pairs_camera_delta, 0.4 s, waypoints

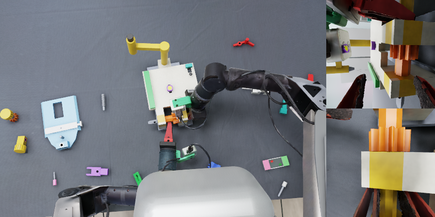R 93 20 994, -26 47 84, -19 -88 43, 18. L 19 70 950, 7 -87 49, 5 50 87, 55. Camera 1035, 0 -26 -97

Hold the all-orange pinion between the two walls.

R: position x=+0 y=+0 z=+0 rotation rx=+0.0 ry=-0.1 rz=+0.0 grip=-2 | L: position x=+60 y=+18 z=-15 rotation rx=-12.3 ry=+17.8 rz=+8.6 grip=+1
